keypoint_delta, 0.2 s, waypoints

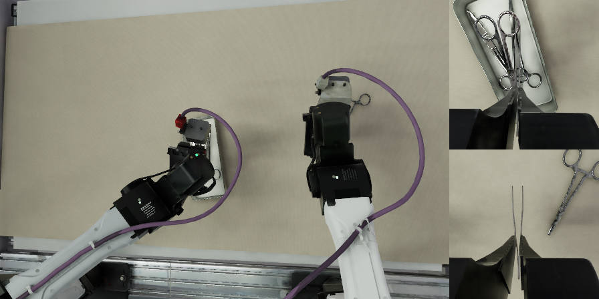R 64 776 58, -6 85 52, 100 6 1, 8. L -202 780 -17, 9 88 46, 98 0 -20, 4. Camera 865, -18 98 3, 98 18 0

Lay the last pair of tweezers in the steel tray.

R525479532534526452524523442 L499521498492503497500502495
